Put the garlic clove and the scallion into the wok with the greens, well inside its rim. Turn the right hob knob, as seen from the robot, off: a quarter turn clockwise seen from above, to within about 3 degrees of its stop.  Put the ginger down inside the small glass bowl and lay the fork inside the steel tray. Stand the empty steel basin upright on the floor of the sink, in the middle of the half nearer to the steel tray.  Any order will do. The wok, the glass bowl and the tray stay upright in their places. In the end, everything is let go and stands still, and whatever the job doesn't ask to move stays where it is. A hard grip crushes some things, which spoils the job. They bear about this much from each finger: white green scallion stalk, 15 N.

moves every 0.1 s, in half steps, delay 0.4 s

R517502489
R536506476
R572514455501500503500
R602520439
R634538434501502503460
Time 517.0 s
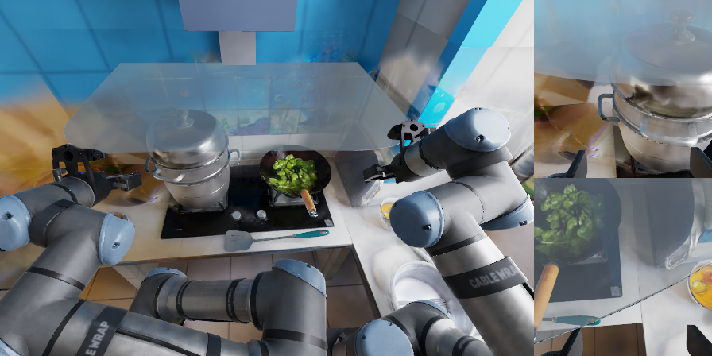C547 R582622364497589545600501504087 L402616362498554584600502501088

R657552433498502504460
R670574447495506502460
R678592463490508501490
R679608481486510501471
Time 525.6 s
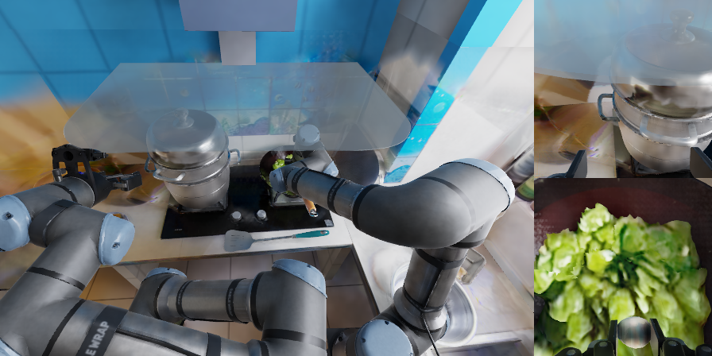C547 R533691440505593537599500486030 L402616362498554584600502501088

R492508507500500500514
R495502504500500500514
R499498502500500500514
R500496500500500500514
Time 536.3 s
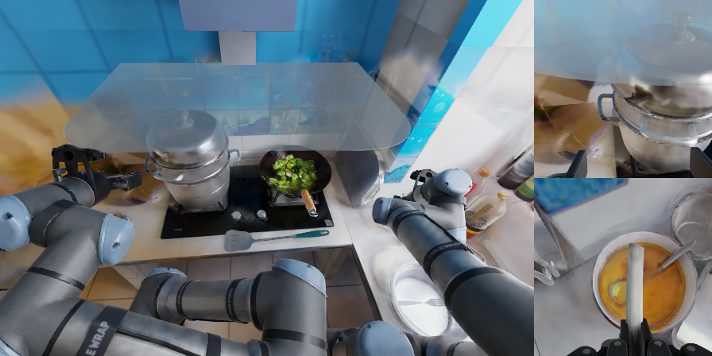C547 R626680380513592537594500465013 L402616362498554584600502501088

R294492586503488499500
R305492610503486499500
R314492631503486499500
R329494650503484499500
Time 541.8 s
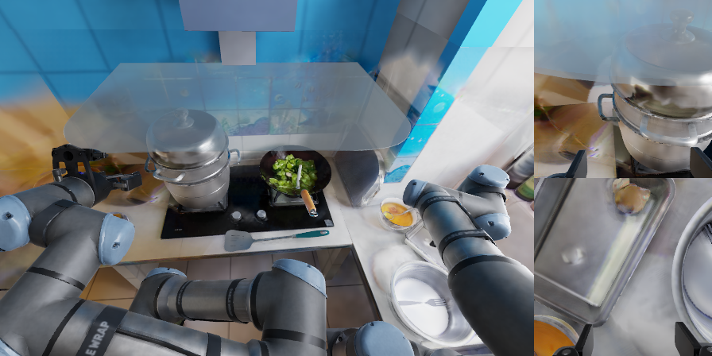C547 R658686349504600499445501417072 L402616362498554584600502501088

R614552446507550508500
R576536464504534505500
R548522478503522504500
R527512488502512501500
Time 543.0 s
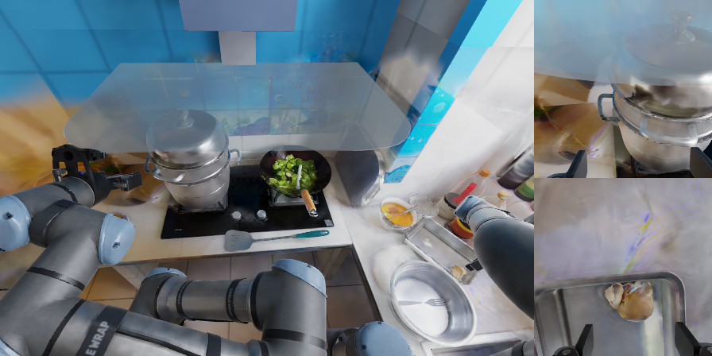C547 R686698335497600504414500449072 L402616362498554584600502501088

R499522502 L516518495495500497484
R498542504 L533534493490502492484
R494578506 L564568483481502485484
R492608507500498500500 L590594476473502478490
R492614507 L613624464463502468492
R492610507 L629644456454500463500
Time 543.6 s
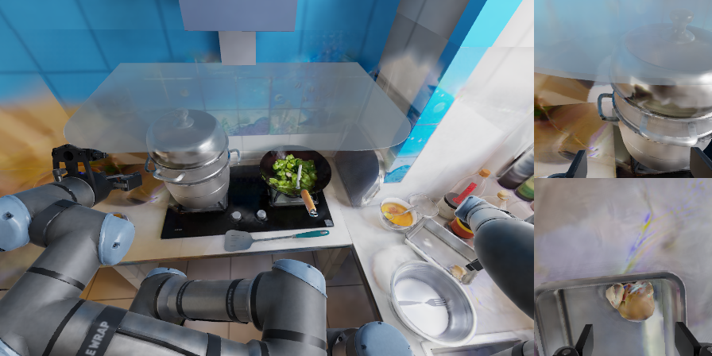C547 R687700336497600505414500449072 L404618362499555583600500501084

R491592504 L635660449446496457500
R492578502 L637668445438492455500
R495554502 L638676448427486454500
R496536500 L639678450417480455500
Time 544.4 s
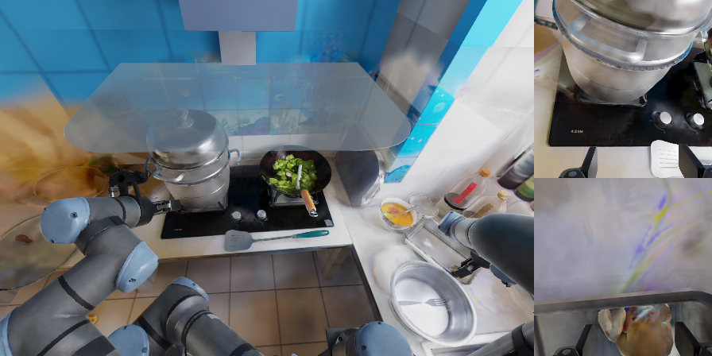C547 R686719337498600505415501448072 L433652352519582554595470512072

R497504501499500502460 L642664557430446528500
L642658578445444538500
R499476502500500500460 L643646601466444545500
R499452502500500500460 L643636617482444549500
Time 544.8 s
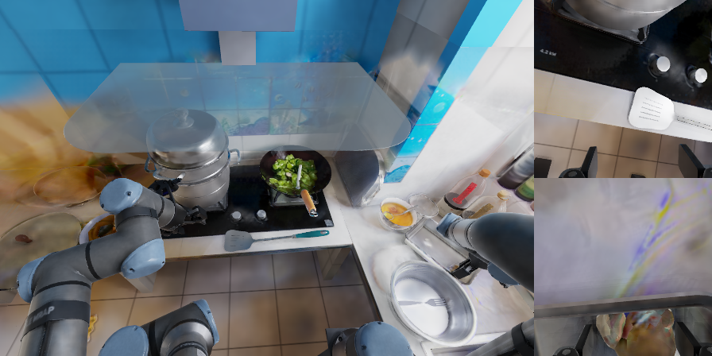C547 R685720337497600505415500448072 L447670351521595525589471535072

R499408511500504500460 L644624633501446548500
R502368522501506498490 L643612642515446547500
R499356565501526498490 L635594645525450541500
R497354606500544500490 L627578642534452534500
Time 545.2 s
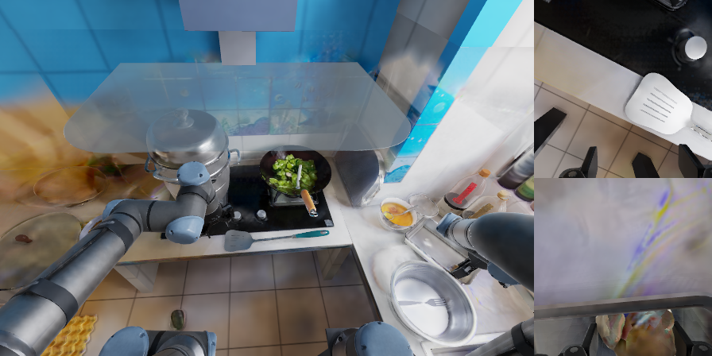C547 R685720337496600504415499448064 L463688361502600505581496559072

R495382650500566500490 L607556622533460527500
R496408682502582501490 L588540603531468519500
R494432704502592501490 L560524569523478512500
R492450715502598501490 L538514543514488508500
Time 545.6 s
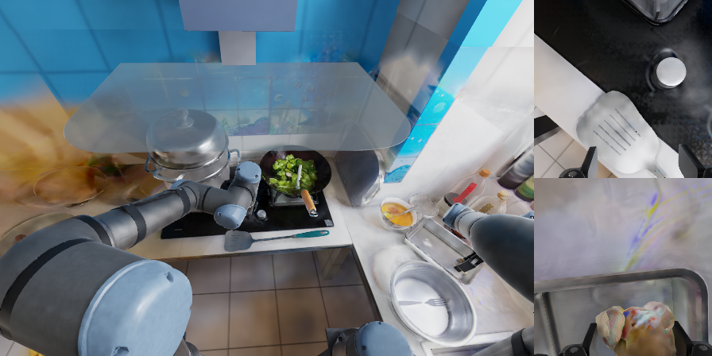C547 R685705341497600504412499453064 L480701378481598509566506575072

R488470722502598501490 L521508525509494505500
R485484724501596498490 L511504513
R478506711501588498490 L505502507
R474522698501578498490 L503502504
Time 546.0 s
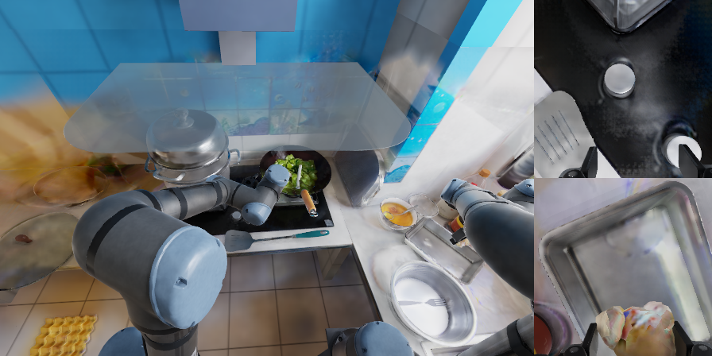C547 R684694367498600506401499490064 L490705389472594517555501584072

R474528664501562498490
R476528632501548498490
R483520589501532498490
R491512554501520498490
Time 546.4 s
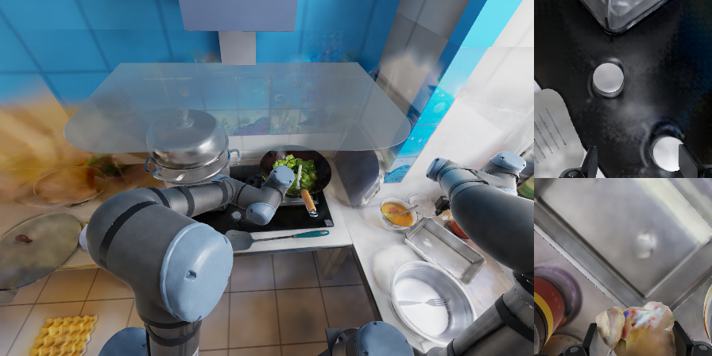C547 R682694390500600506403499523064 L491706391471594519554500584072

R497506530501510498490
R500502516
R502498508
R503498504
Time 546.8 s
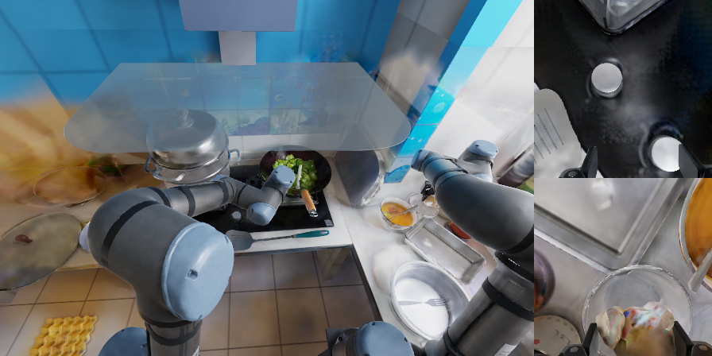C547 R679697404502600506409499541064 L491706391471594519554500584072

hold
hold
hold
hold
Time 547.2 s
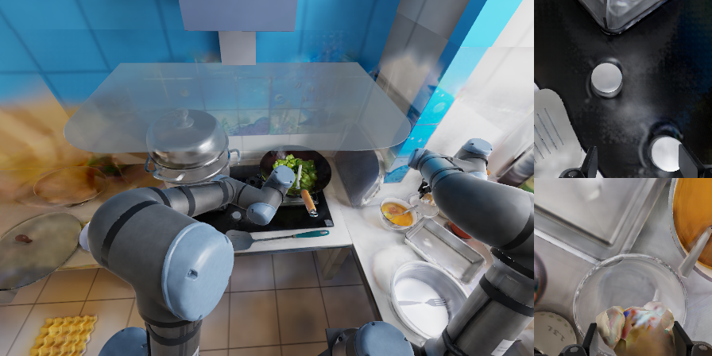C547 R679698406503600506410500543064 L491706391471594519554500584072

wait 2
R499516497 L509516512
R500534496 L518534521
R500562496 L526558532
R500586496 L533578541
R499592497 L534574539
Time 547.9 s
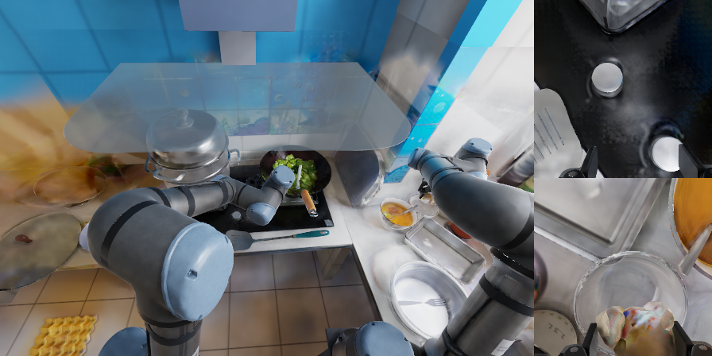C547 R679698406503600506410500543064 L491706391471594519554500584072

R499588497 L532564538
R498576499 L524544527
R498566499 L515528518
R498546499 L510516510
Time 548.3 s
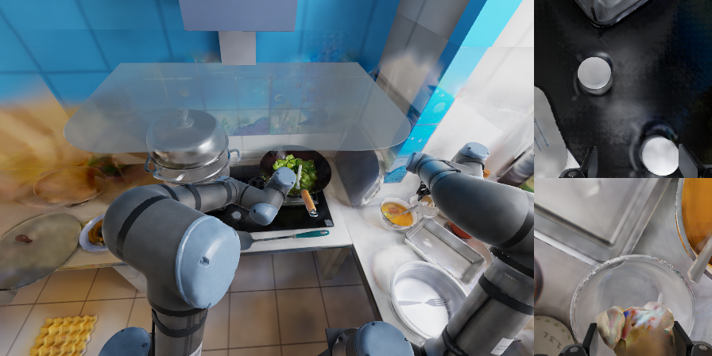C547 R679706406503600507410500543064 L494714395471594519554500584072

R498532499 L506510506
R498520499500502500514 L504506502500500500460
R498512499500502500508 L504504502500500500460
R498508499500502500508 L502504501500500500460
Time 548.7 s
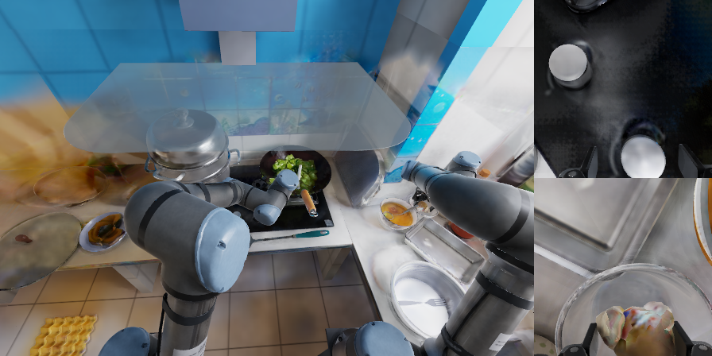C547 R679713406503600507410500543064 L496717397471594519554500584072

R498506499500502500508
R498504499500500500508 L500502500500500500460
L500500500500500500460
L498500499500500500460
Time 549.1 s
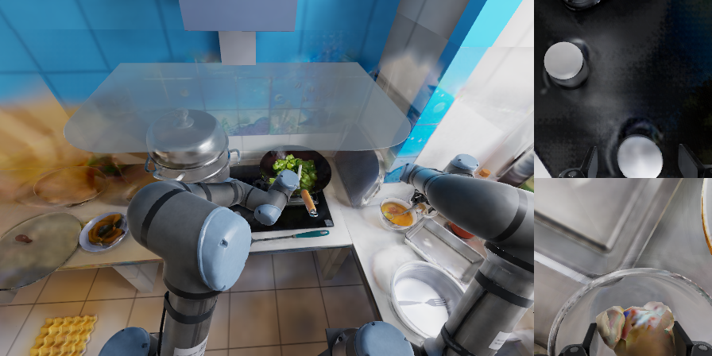C547 R679715406503600507410500543069 L496718398471594519554500584056

L498500499500500500460
L498500499500500500460
hold
hold
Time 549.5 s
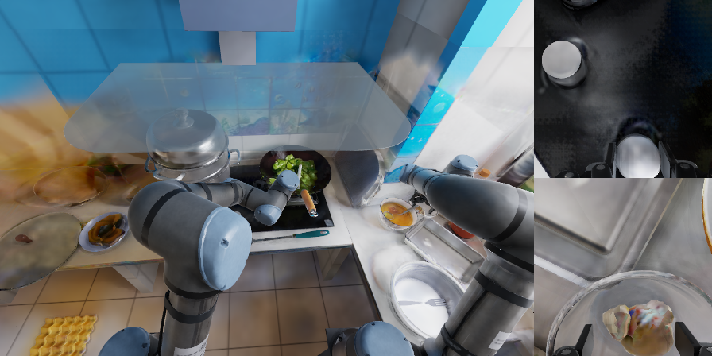C547 R679715406503600507410500544072 L497718398471594519554500584040

R500476500 L500500500500508500490
R500452500 L500500500500516500490
R500408496 L502500501500532500490
R502364492 L502500501500544500490
R493344459498488499462 L502500501498558499490
R485334428497474501462 L502500501498566499490
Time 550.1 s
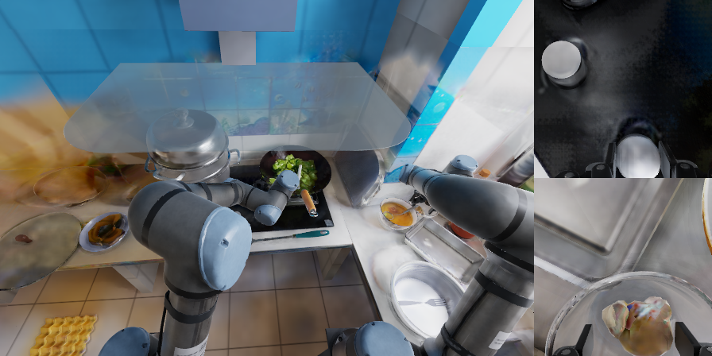C547 R679715405503600506410500543072 L497718398471594519556500583040

R465362381495450502462 L502500501498572499490
R450394345493428501490 L502500501501576498490
R431426317490410501473 L502500501501578498490
R421448302490398501489 L502500501501578498490
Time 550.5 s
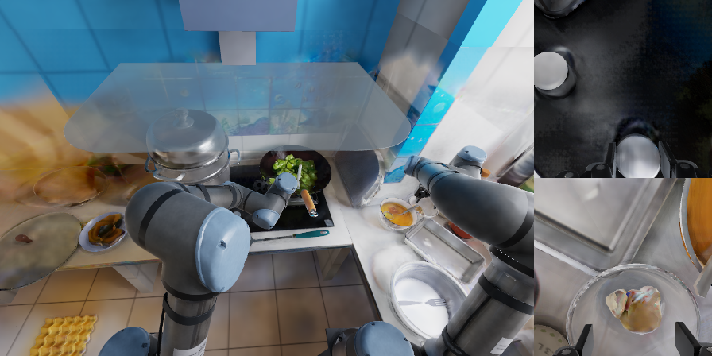C547 R678697402503600506408500539066 L497718398476594525573501568040

R413466300491388500500 L502500501500578500490
R406478301493384501500 L502500501500578500490
R400490308496380500500 L502500501500580500490
R395500317497380501500 L503500499500580500490
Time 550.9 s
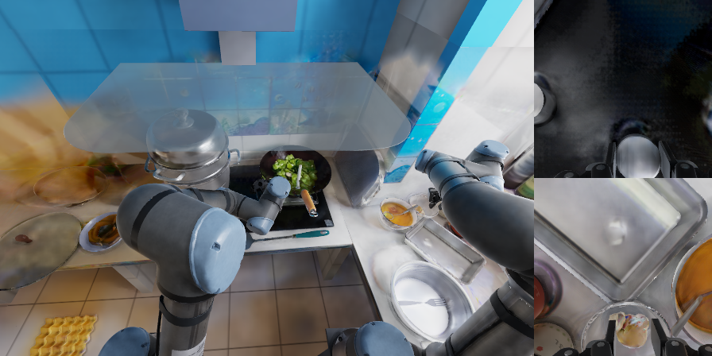C547 R672687385501600503401501511034 L497718398484594530589500545040

R390508326498380499500 L503500499500580500490
R389512332500380500500 L503498499500578500490
R386516337500378500500 L501498498500578500490
R385518339500378500500 L501498498500576500490
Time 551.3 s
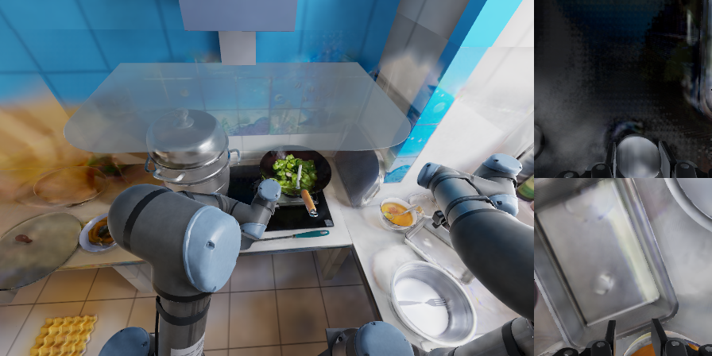C547 R660685361500600500407500462034 L497718398495594534599500514040

R384530336500380500500 L501500498501574498490
R383542331500382500500 L501500498501572498490
R392558339500396500500 L501498498501566498490
R402572346500410500500 L501498498500560500490
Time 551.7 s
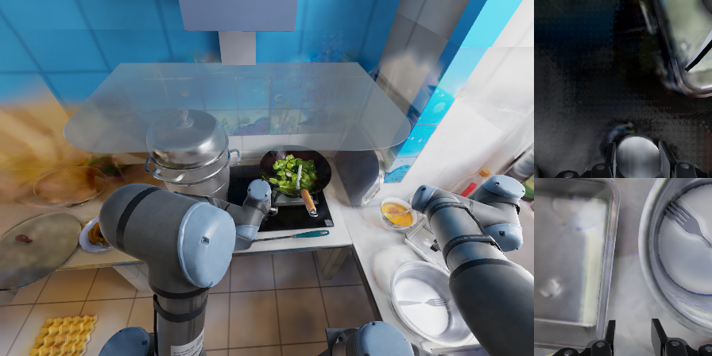C547 R647686341500600500437500422034 L498718398506594533598500481040

R421570373500430500500 L498498499500548500490
R438564396500446500500 L498498499500540500490
R460544431500466500500 L498498499500528500490
R476528457500480500500 L498498499500518500490
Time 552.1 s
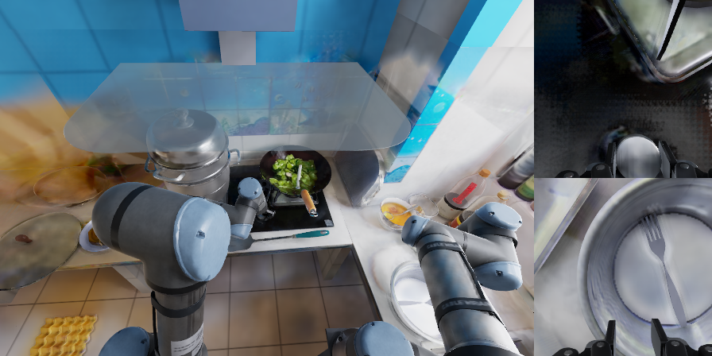C547 R632692319500600500484500401034 L498718398517594530587500451041

R487516477500490500500 L498498499500510500520
R495508488 L497498501500504500520
R497504494 L496498500500502500520
L496498500500500500520
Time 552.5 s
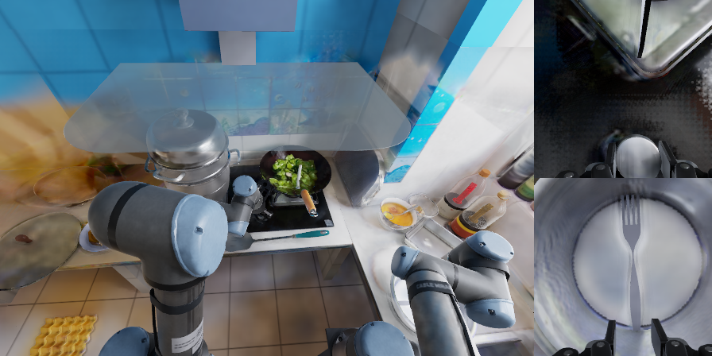C547 R626698309500600500501500400034 L499718398521594527580500440040

L496498500500500500520
L498498499500500500506
hold
hold
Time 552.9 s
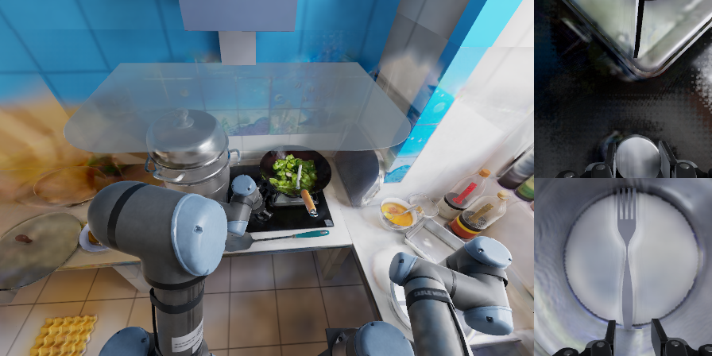C547 R625699308500600500503500400034 L498718398521594527579500439054

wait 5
R505520503
R507542504
R513576505
R516606504
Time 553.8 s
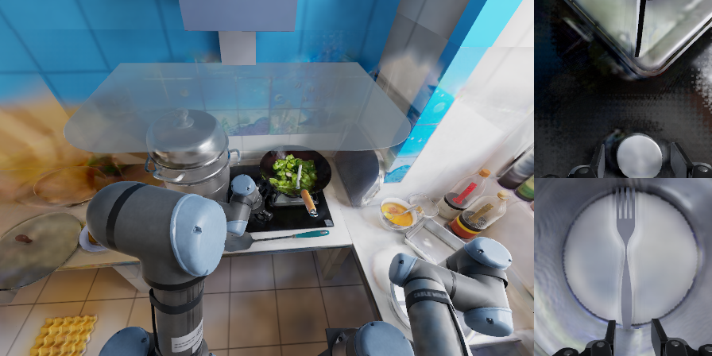C547 R625699308500600500503500400034 L498718398521594527579500439060

R514608503
R511602501
R505584498
R504568497
R501546498
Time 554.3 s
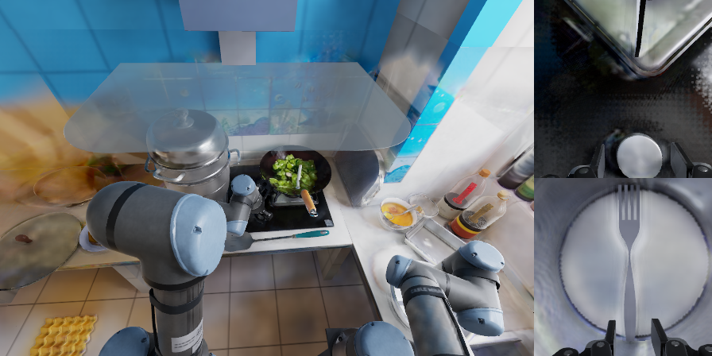C547 R627710309500600500503500400034 L498718398521594527579500439060

R499530497
R499516497
R499508497
R499504497
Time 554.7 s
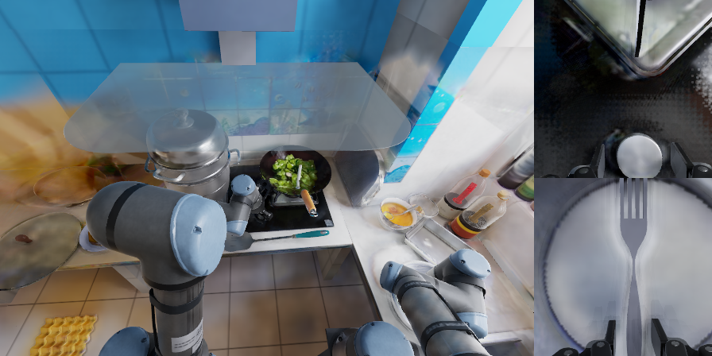C547 R628719309500600500503500400034 L498718398521594527579500439060

hold
hold
hold
hold
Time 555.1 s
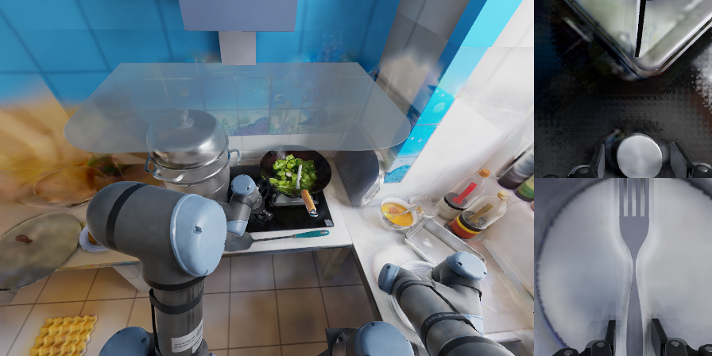C547 R628720309500600500503500400034 L498718398521594527579500439060

hold
R502502501 L496478495
L492456489
R502502501500500500466 L475426462500498500500
R500502500500500500466 L460402435500496500500
R500502500500500500466 L442390398500492500500
L428386369500488500500
R500482500500500500477 L423392358500488500500
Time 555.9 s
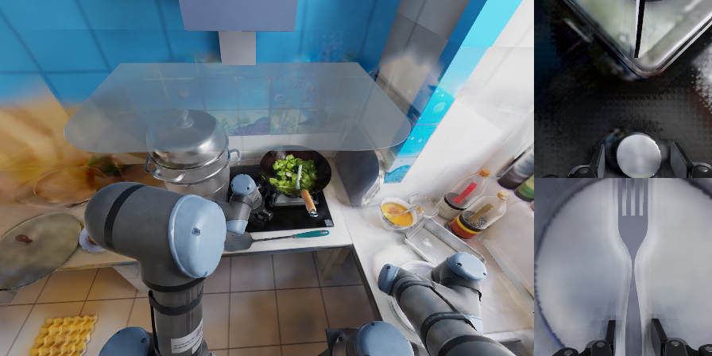C547 R628721309500600500503500400034 L498715397521594527579500439060

R501462503500500500486 L419400356500486500500
R505426507500500500486 L431420376500490500500
R510394515500500500486 L443436396500490500500
R519358524500504500490 L461458429500494500500
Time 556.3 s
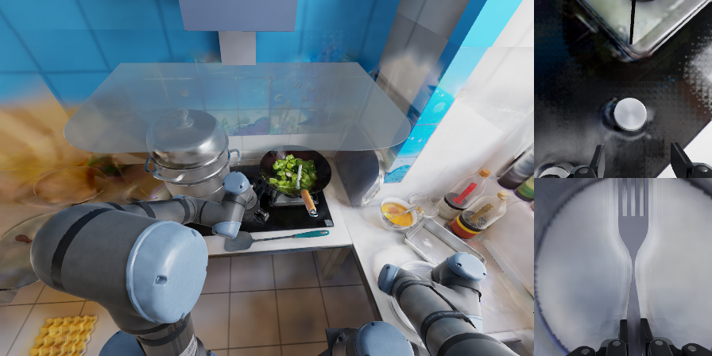C547 R628720309500600500503500400014 L490700383520594528581500442060

R527330533500508500490 L475474454
R553338565501528498490 L487486474
R578354595501546498490 L492494486
R603398625501568498490 L495498493
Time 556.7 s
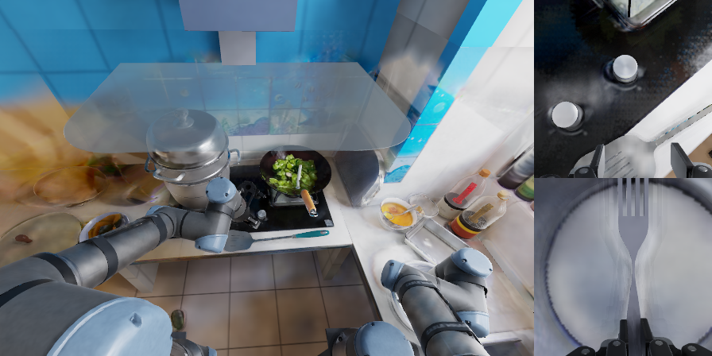C547 R628712310500600499503499400014 L483692371519594529584500445060

R621438646500582500490 L497500496
R634470660500594500490
R641492668500598500490
R643504672502600501490
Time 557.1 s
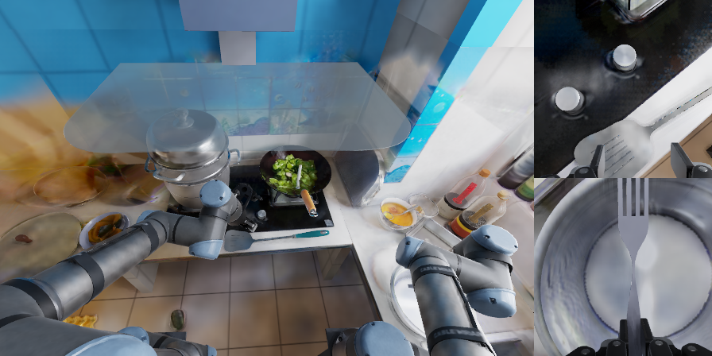C547 R635693319500600500490500401014 L481691368519594529584500446060

R644512674502602501490
R631548665502590501490
R619582654500576500490
R592618628500552500490
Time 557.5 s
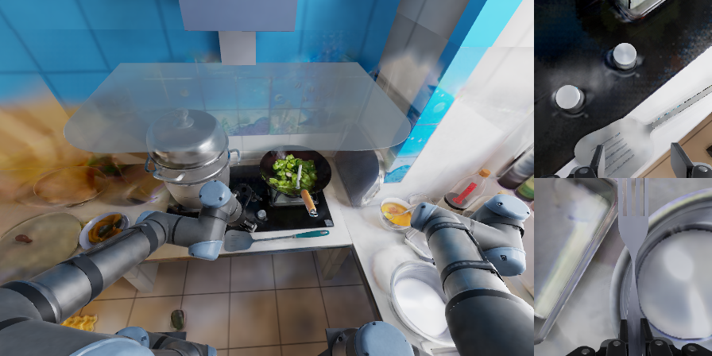C547 R651690338500600499453499412014 L481691368519594529584500446060

R569642604500534500490
R545638572501518498490
R527626547501510498490
R515602527
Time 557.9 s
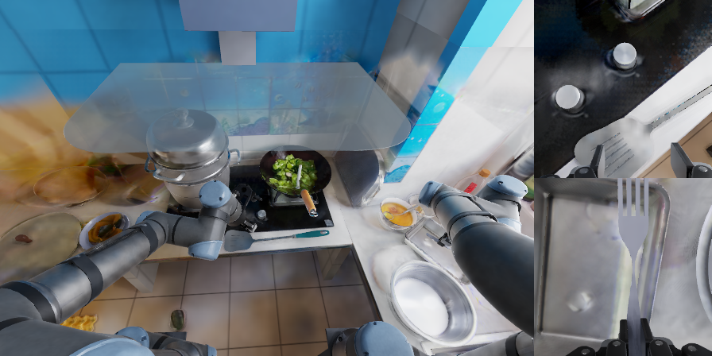C547 R668698359500600499424499436014 L481691368519594529584500446060

R506582515
R501556507
R498534504
R499518502500500500521
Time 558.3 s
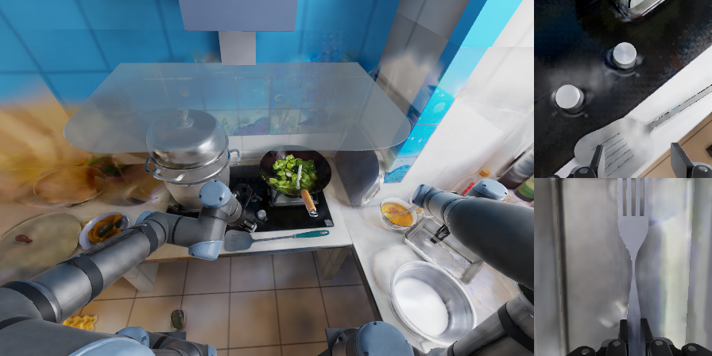C547 R672714365500600500420500440014 L481691368519594529584500446060

R497508501500500500521
R497504501500500500521
R497502501500500500521
R499500502500500500518
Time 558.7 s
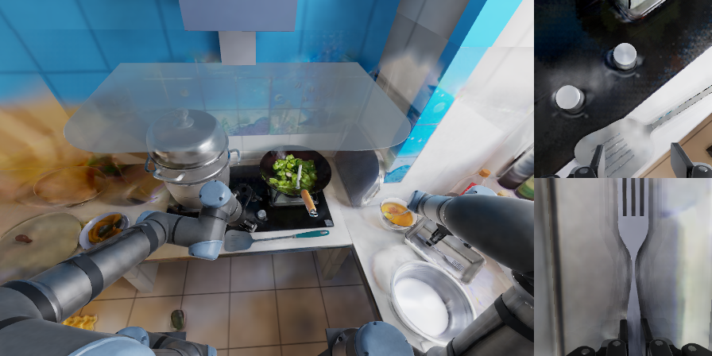C547 R672719366500600500420500441014 L481691368519594529584500446060

hold
hold
hold
R500478500
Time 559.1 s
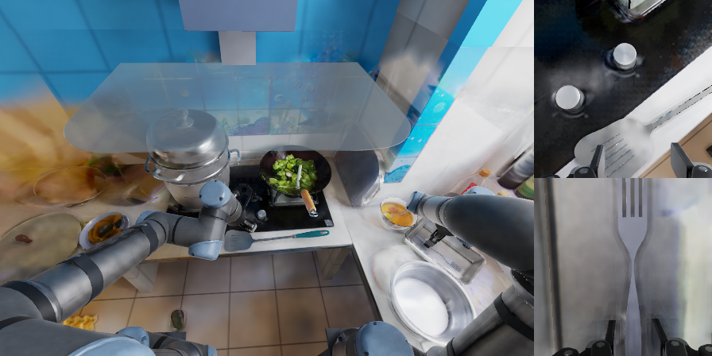C547 R672720366500600500420500440035 L481691368519594529584500446060

R500458500
R498418495500498500500
R498382487503496499500
R486366454508486498515
R477356421515476494515
R463376380521462491515
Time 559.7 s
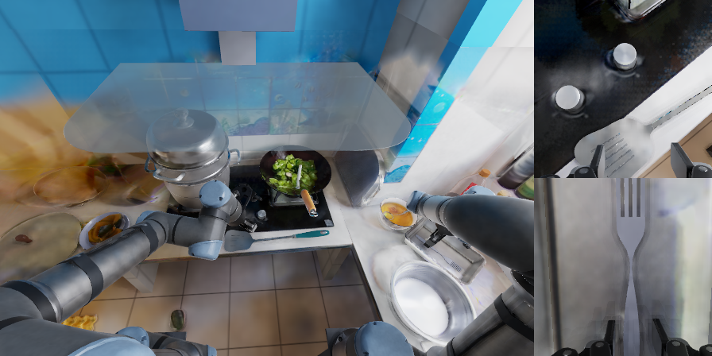C547 R672717366500600500420500440035 L481691368519594529584500446060

R452402346526452489515
R445422326530446487506
R441438315533442486500
R440446310535440485500
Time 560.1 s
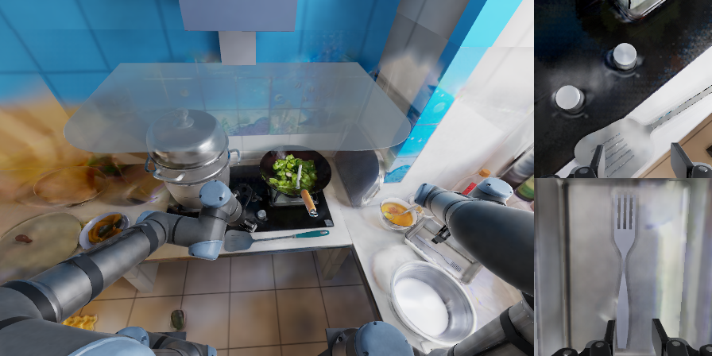C547 R670699358502600505425504433047 L481691368519594529584500446060

R439452307535438485500
R437460306535438485500
R436468303535436485500
R434484304535436482500
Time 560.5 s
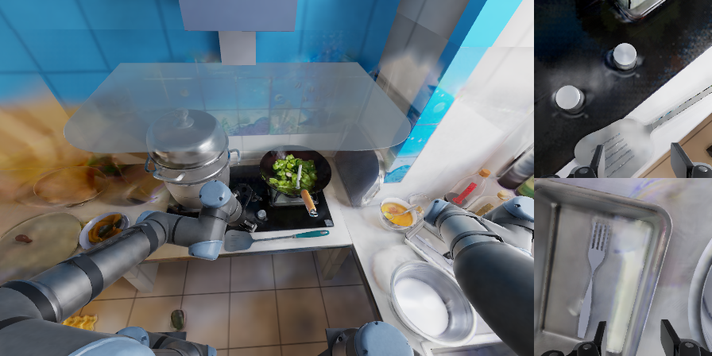C547 R664692339504599516441515421050 L481691368519594529584500446060

R434498304535436482500
R433516306535438482500
R434532309536440483500
R439540323533444486500
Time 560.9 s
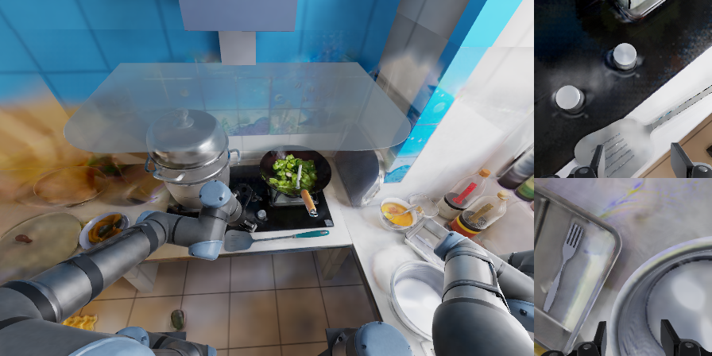C547 R656687312502594533468532411050 L481691368519594529584500446060

R443544337530448487500
R454540368526458489500
R461536392521466491500
R473524428515478493500
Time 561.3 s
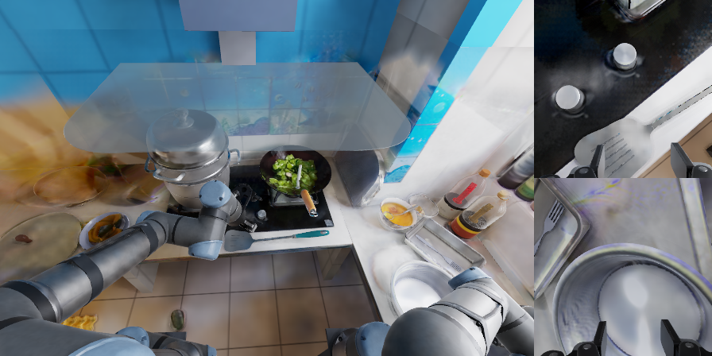C547 R649689292498589545490544411050 L481691368519594529584500446060

R485512456510486494500
R492506477506494497500
R497502489
R500500496
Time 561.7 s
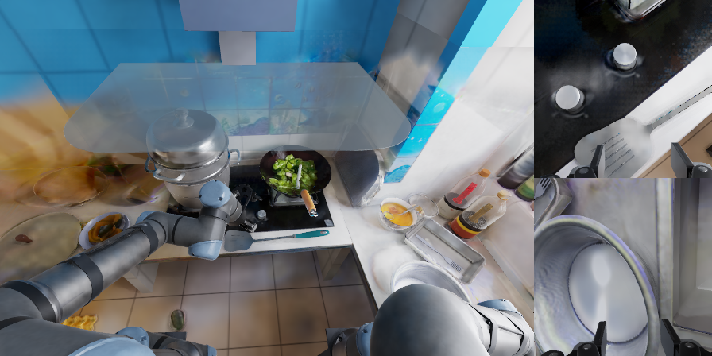C547 R644694276493585553507553416050 L481691368519594529584500446060

hold
hold
hold
hold
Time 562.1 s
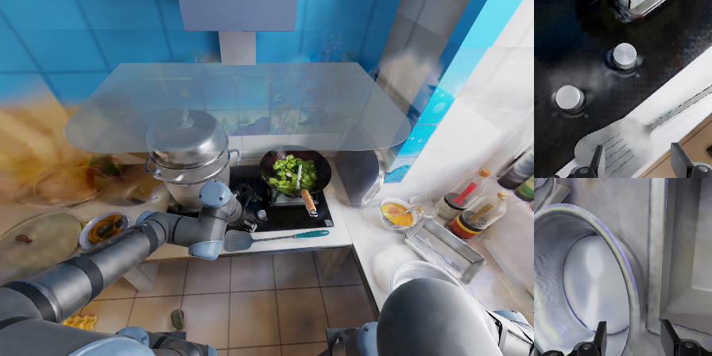C547 R643695273493583555510555417050 L481691368519594529584500446060

hold
hold
R498516512
R498534524
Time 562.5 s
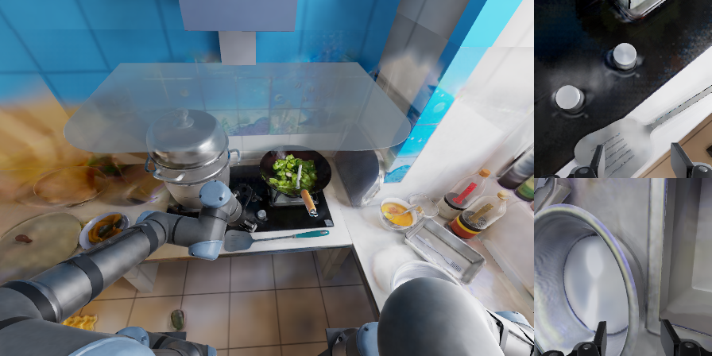C547 R643695274493583555510555417050 L481691368519594529584500446060

R494558540
R491578554
R491578554
R491572550
R492552535
R495534522
R493520512500500500460
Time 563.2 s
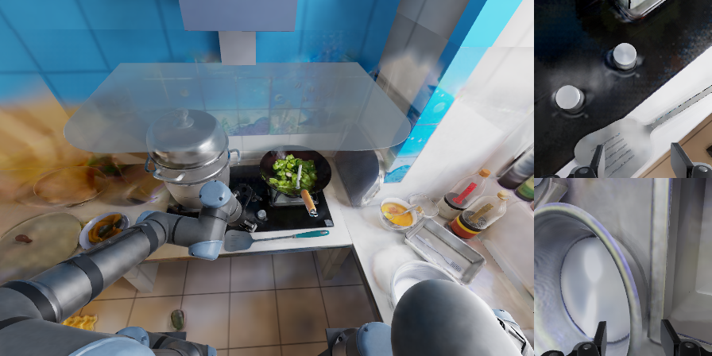C547 R643702278493583555510555417050 L481691368519594529584500446060

R494512506500500500460
R495506504500500500460
R496504503
R497502501499498502461
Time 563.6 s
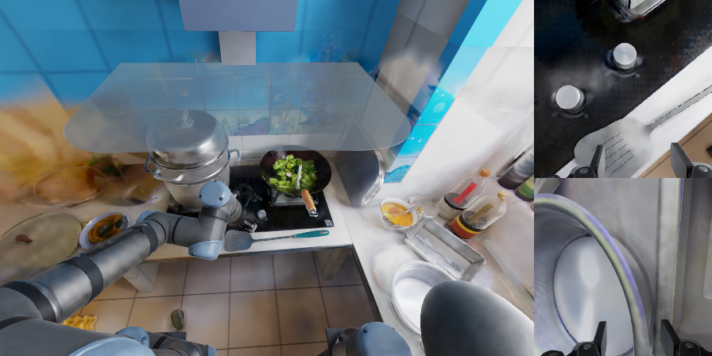C547 R642708282493583555510555417050 L481691368519594529584500446060

R497502501499498502477
R498482499499500502488
R498462499500500500488
R501446498500500500488
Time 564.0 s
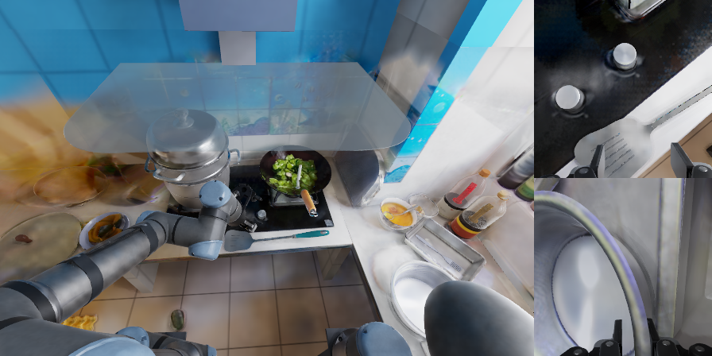C547 R642709283494583555510555417012 L481691368519594529584500446060

R503434499
R504448500
R504462500
R504476500
